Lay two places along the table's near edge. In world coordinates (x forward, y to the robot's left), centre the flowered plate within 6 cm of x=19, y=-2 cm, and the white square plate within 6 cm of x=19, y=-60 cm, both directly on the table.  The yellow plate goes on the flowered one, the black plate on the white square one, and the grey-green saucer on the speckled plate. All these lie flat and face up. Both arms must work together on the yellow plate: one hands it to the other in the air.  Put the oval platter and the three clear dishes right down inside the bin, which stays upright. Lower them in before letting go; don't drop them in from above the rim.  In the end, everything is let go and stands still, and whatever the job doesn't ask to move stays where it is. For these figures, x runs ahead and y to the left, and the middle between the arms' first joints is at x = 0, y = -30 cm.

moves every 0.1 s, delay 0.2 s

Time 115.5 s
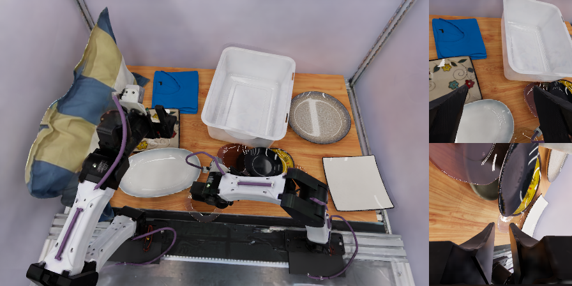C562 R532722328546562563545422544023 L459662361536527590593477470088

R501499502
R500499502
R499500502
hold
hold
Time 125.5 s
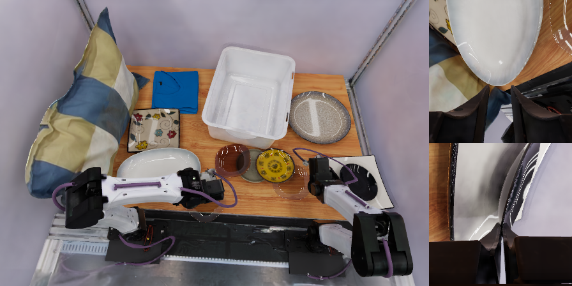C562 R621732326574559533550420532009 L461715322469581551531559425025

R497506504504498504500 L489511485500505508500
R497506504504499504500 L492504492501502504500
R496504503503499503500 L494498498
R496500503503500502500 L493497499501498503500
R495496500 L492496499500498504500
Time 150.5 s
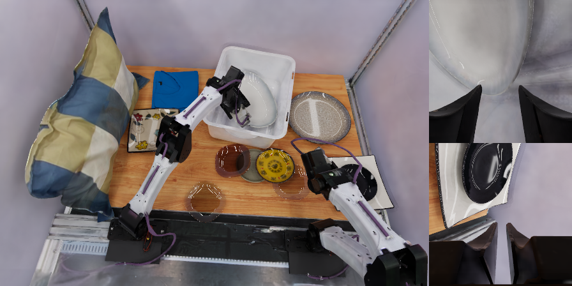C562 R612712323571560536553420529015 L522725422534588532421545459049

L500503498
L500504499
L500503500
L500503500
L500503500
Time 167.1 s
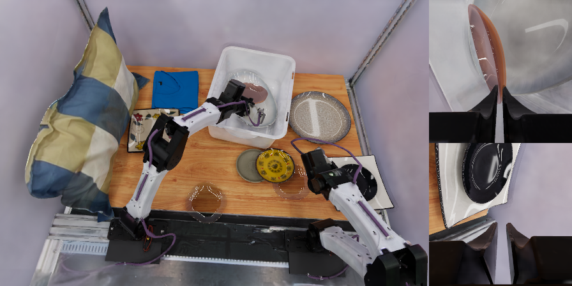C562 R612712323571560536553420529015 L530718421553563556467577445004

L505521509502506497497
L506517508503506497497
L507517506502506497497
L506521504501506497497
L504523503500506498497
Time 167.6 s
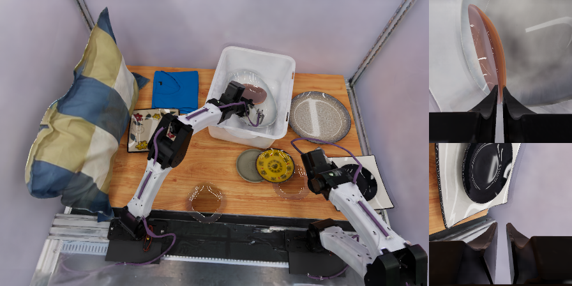C562 R612712323571560536553420529015 L530724424553563557466577446004

L504524502500506498497
L503525501500505498497
L503524501500505498497
L502523500500505499523
L501523499499505499523
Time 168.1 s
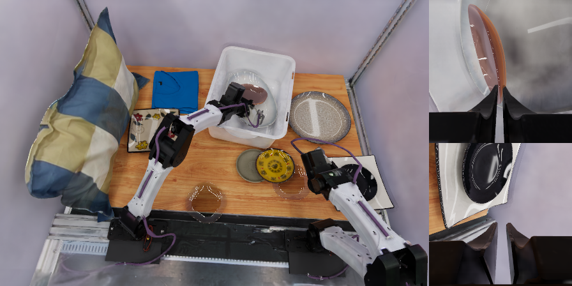C562 R612712323571560536553420529015 L531725425554562558467578447004

L500523498498505499520
L500525497498505500500
L499526497497505500500
L499525497497505501500
L499518498498504501500
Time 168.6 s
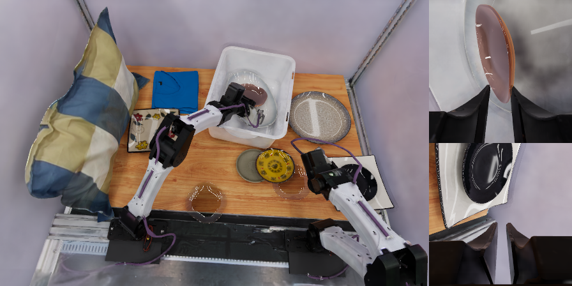C562 R612712323571560536553420529015 L532726425555560558467579449025

L500508499
L499508497
L498508497
L498508497497499501500
L498508497497499501500
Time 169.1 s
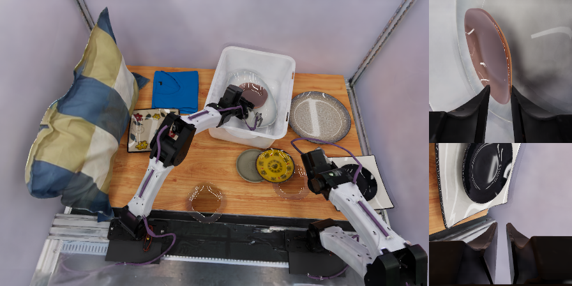C562 R612712323571560536553420529015 L532729425558560556466580450025

L498508497497499501500
L498508497497499501500
L498508497
L495505494
L492502492
L485495484
L478488476497499501500
L475471470496499502500
L475454470496499502500
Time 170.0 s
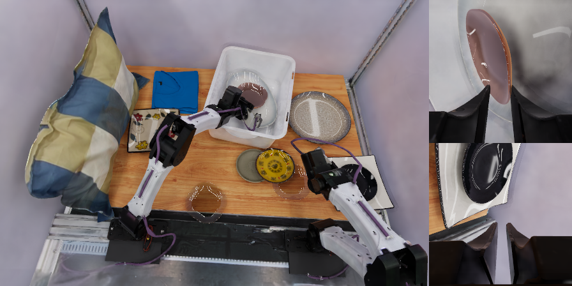C562 R612712323571560536553420529015 L532729424559558557466581452025

L481435474497498501500
L485418476
L492425485502498498500
L495416480505498497500
L500431484506499496500
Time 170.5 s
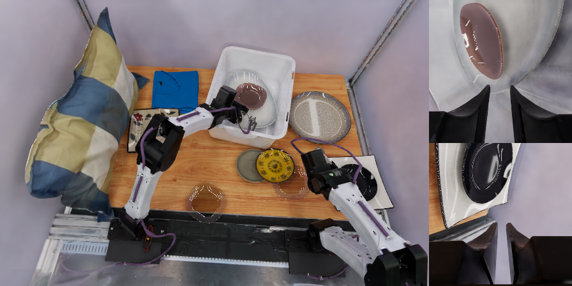C562 R612712323571560536553420529015 L524721414555566551462575445025

L499423477506498496500
L500427469508497496500
L499433459508496497500
L498439454508496497500
L496448454508495497500
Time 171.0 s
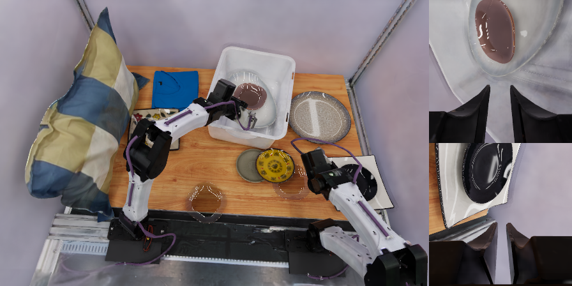C562 R612712323571560536553420529015 L521707406554567551462574444025

L494455456509493496500
L492460456509492496500
L495461469509493495500
L497457471511493494500
L496457471511493493500
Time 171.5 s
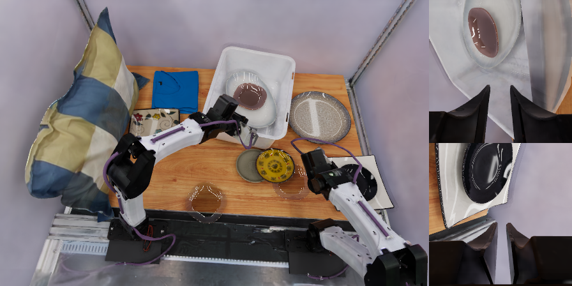C562 R612712323571560536553420529015 L518703387550569552460572443025

L494460463511492494500
L497463468509494494500
L497469465507494495500
L494471466507493495500
L490470460508492495500
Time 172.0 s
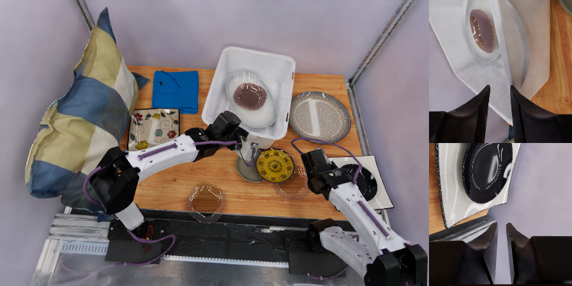C562 R612712323571560536553420529015 L517699373548566557462575445025

L492466468508493494500
L492465468509492493500
L491468468508491494500
L488472461508490495500
L491472468507492495500
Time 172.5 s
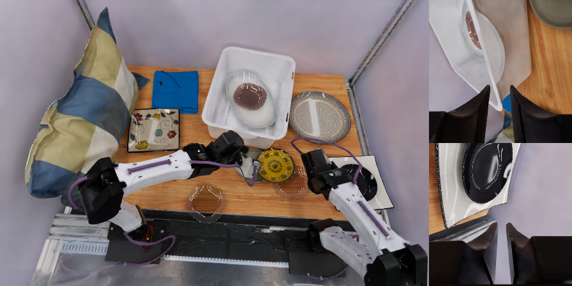C562 R612712323571560536553420529015 L516698359545566560463575446025

L489472469507491494500
L486473469507490494500
L485475462507490495500
L488475468507492494500
L486475470507490494500
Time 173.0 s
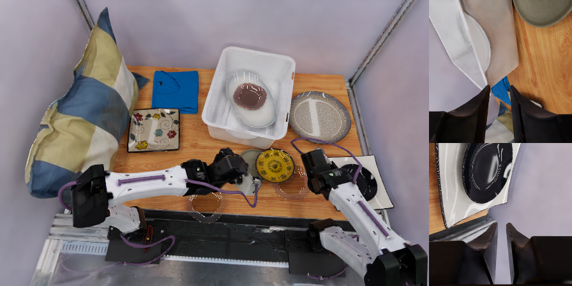C562 R612712323571560536553420529015 L514697344541565564463576446025

L484476469507489494500
L484476463507489494500
L488475469506491493500
L487473472506490492500
L488470471506489491500
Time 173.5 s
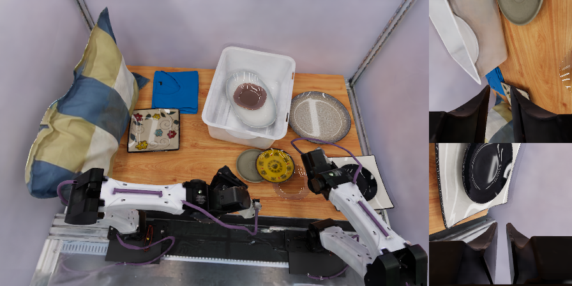C562 R612712323571560536553420529015 L511697328537564567462576447025

L490469464507489491500
L494473470506491492500
L489480472506490493500
L485484473507490493500
L485485467507490493500
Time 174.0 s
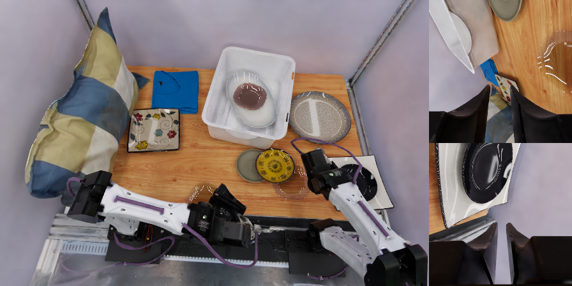C562 R612712323571560536553420529015 L508696313534563570465577447025

L484494467506492492500
L481501474506492491500
L479507479506492491500
L478514484506494492500
L478521488506496493500
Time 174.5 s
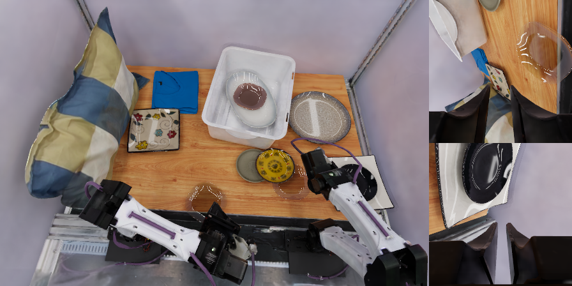C562 R612712323571560536553420529015 L502700300528562573469578446025

L478523491505497493500
L487513494504498492500
L491514492503498491500
L493516491502499490500
L492518490501499491500
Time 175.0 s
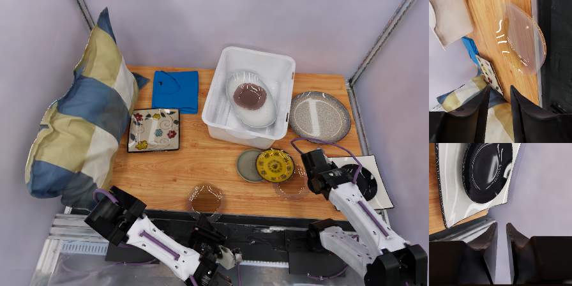C562 R612712323571560536553420529015 L492712296524559577470580448025

L494517490501500492500
L498512490500500491500
L501506492499500492500
L502503493499501492500
L502502494499501493500
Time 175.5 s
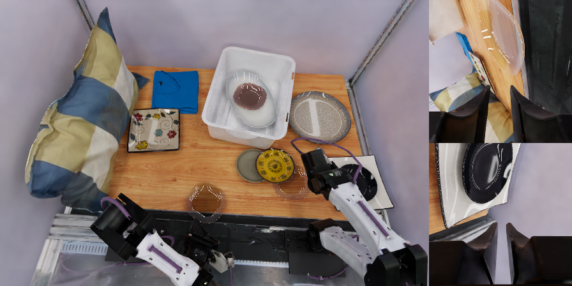C562 R612712323571560536553420529015 L487721293523557579473582449025

L501502494500501494500
L501502494500501495500
L502502494500501495500
L502502494500502495500
L502501495500502495500
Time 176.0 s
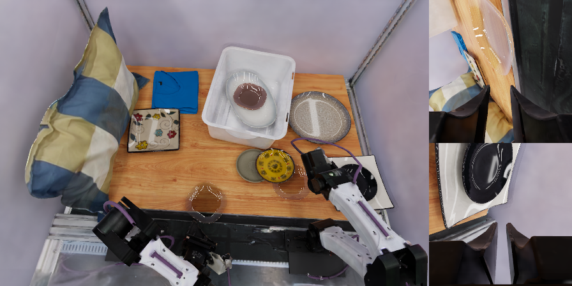C562 R612712323571560536553420529015 L486724292523557579475582448025

L503499495501502495500
L504496496501502495500
L505494497501502495500
L505493497500502495500
L506492497500502495500
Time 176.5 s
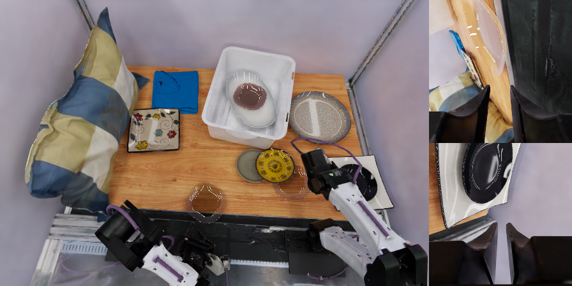C562 R612712323571560536553420529015 L484727292523557579476582448025

L506492497500503495500
L505492498500502496500
L505492499500502496500
L505492500501501496500
L505493500501501497500
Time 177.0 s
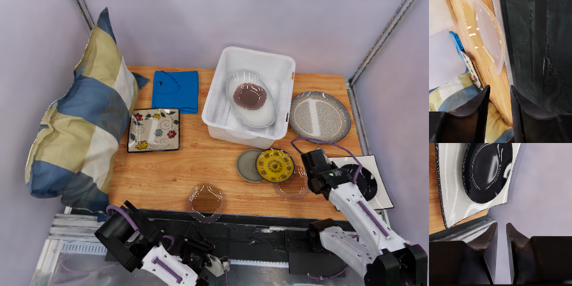C562 R612712323571560536553420529015 L484727291524557578476582448025

L503495500
L502497500
L502497500
L501498500
L501498500
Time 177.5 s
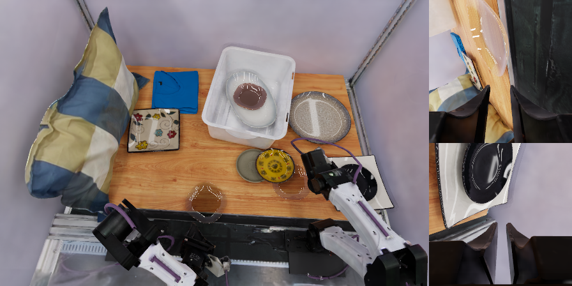C562 R612712323571560536553420529015 L485726291527556578478583448025

hold
hold
hold
hold
hold
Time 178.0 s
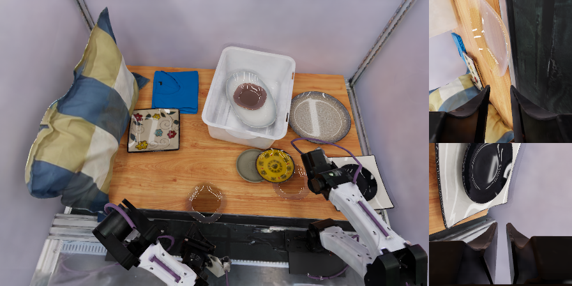C562 R612712323571560536553420529015 L486725291527556578478583448025

hold
L501503501
L502506503
L503511506501501500500
L505517509
L506521513
L504524515502502501500
L504525517503502502500
L504524517503502502500
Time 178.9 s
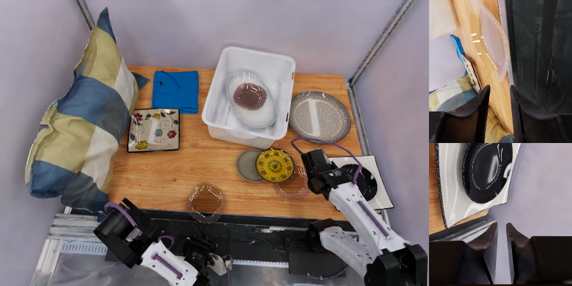C562 R612712323571560536553420529015 L488727292528556578480583448025

L505522518502502502500
L506519518
L505515517501502502500
L505512515
L503509510501502501475
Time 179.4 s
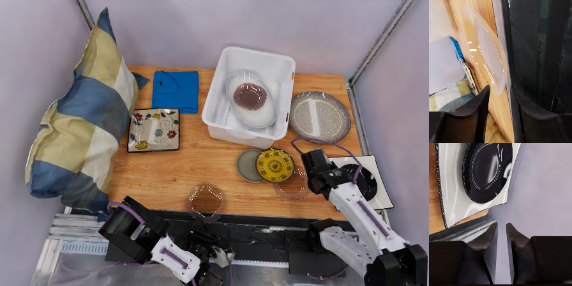C562 R612712323571560536553420529015 L489732298528555579479583449025

L502507506501502500475
L500506504501502500485
L499507502
L498508502
L498508502
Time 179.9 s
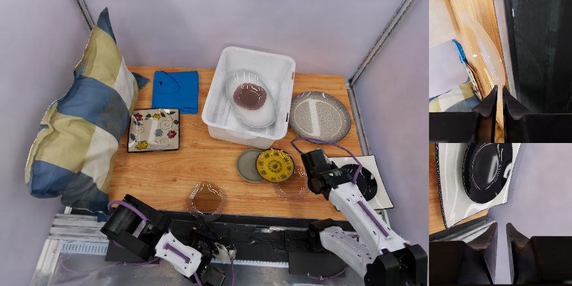C562 R612712323571560536553420529015 L491733301528554579477584451004

L498502500
L498495498
L498482496497499500497
L497470494497499500497
L497466494
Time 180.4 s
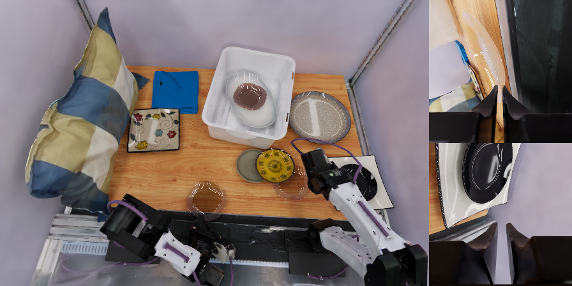C562 R612712323571560536553420529015 L491732302530553580477585452004

L497465494
L496475496
L494485497501499504498
L495491498501499504498
L497494498
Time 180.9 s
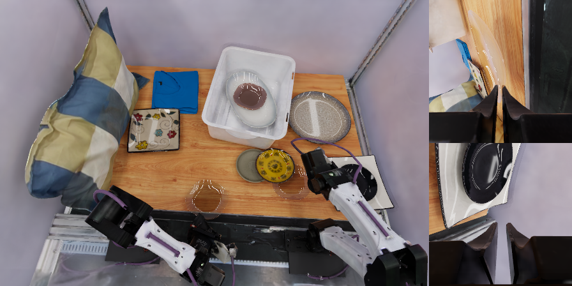C562 R612712323571560536553420529015 L491723301530555578480584449003

L499494497
L500494497
L500495497
L499498498
hold
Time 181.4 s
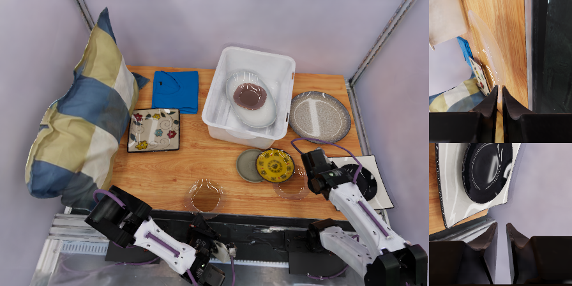C562 R612712323571560536553420529015 L490721300528555579478584449003

hold
hold
hold
hold
L504496505500501500498
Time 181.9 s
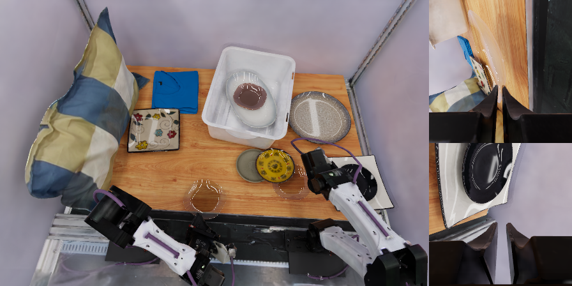C562 R612712323571560536553420529015 L490721300528555579478584450003

L506490510500502500498
L514476522499505500498
L521462533498507499498
L527451542498509499498
L530448545499511501498
L535448544500514503498
L539447543500515503498
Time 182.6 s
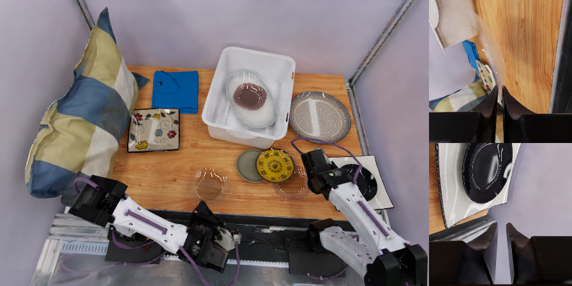C562 R612712323571560536553420529015 L494710310529557577478582447003

L541448546499516502498
L542449549499517501498
L538458548499516500498
L536466544499516498498
L535473540499515498498
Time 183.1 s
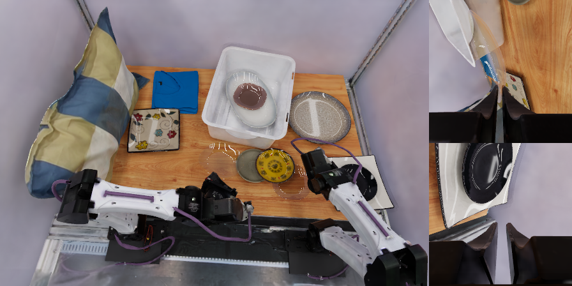C562 R612712323571560536553420529015 L504694328532562572468578447003

L531482528500513497498
L531486531500511496498
L530487534501511495498
L531485545501510494498
L527484536502508493498
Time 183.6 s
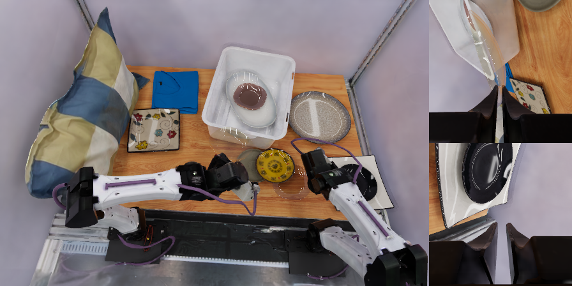C562 R612712323571560536553420529015 L510689341536566566460574447003

L529483536502509493498
L530484538502510493498
L532484546502510493498
L526485539503508492498
L526487538503508492498
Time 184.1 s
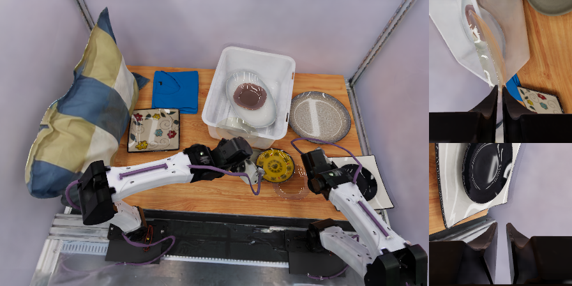C562 R612712323571560536553420529015 L515690354537570561456571445003

L527488539504508492498
L529488548504508492498
L523488542505506492498
L521491541505505493498
L522492541505505492498
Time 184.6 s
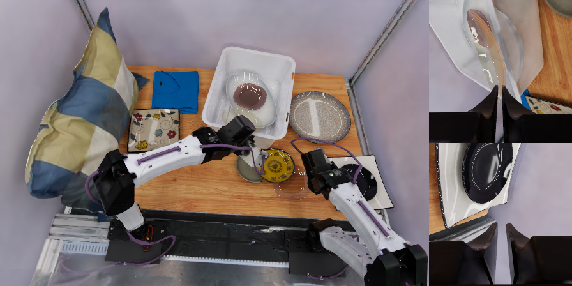C562 R612712323571560536553420529015 L520692368538573557453569444003

L524494549505505492498
L520493542505504492498
L517496541506503493498
L517497541506502492498
L519500548507502492498
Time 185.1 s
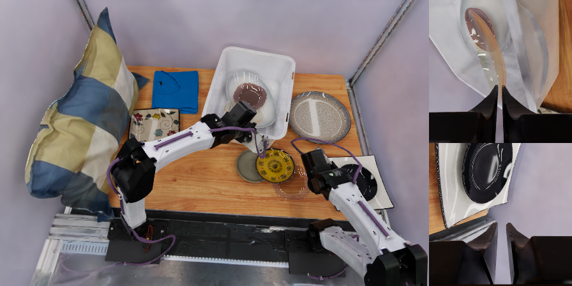C562 R612712323571560536553420529015 L522698380537575555453566442003

L516497542507501492498
L514499543507501492498
L515499543507501492498
L518499550507501491498
L515496543508501492498
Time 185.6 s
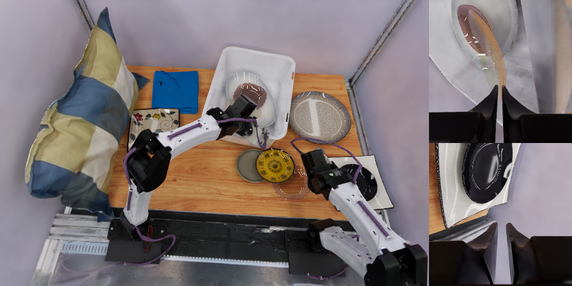C562 R612712323571560536553420529015 L524706391535576555453564439003

L512499543507501493498
L512500543507501494498
L512508550507499495498
L508508542506500496498
L506511537506500496498
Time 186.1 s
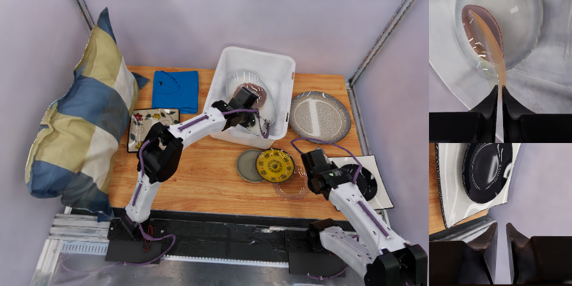C562 R612712323571560536553420529015 L528711403536575555457566438003

L508506534506501495498
L511501535508501494498
L509502532507501494498
L505505525507501495498
L503508518505501495498
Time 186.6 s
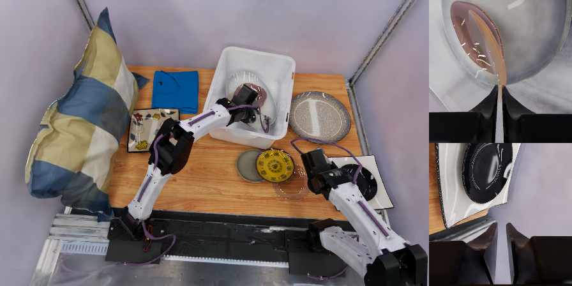C562 R612712323571560536553420529015 L529720413533576556458565437003

L502510515504501496498
L502513512504502496498
L501515510503502497498
L500517509502502497498
L499519508501502498498
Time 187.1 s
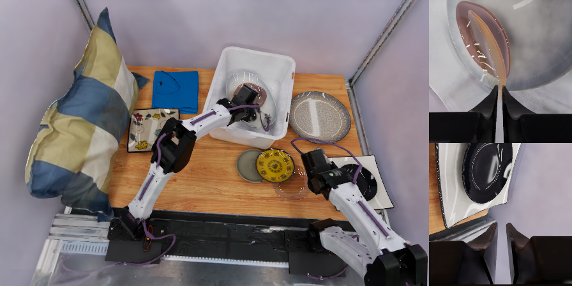C562 R612712323571560536553420529015 L530721416534573559460568439003

L499522507
L498522506
L497522504500502499524
L496521503499502499524
L496520503499502499521
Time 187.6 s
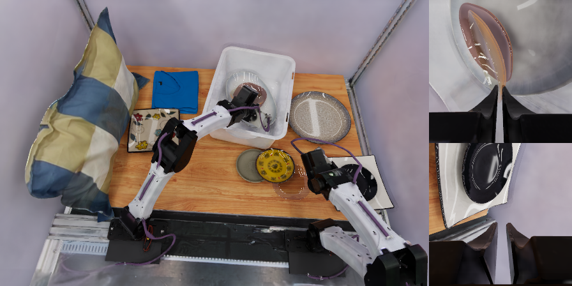C562 R612712323571560536553420529015 L531722417535571561461570441004

L499510506
L500504507502502497500
L501502507502502497500
L503500506503502498500
L504498504503502498500
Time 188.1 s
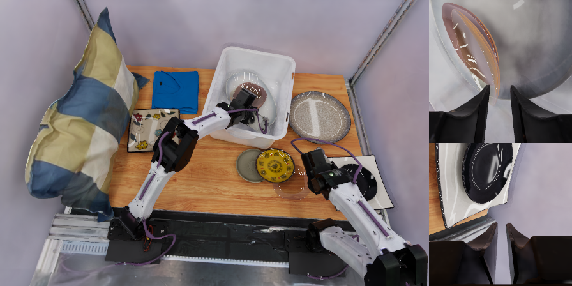C562 R612712323571560536553420529015 L529728417534573558460568438026

L504498502
L503498500
L502498500
L501498499
hold
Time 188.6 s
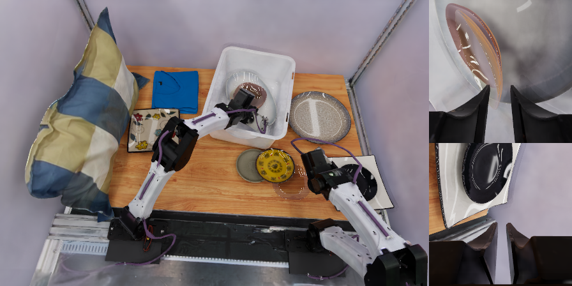C562 R612712323571560536553420529015 L530728418537571560460570441026

hold
R498500501500501503500 L499496496
R497501501500502505500 L497493494
R492503503500504513500 L492483487
R488505505501506519500 L489469483
R485505507502507523500 L485456478
R483507506502507525500 L485445478
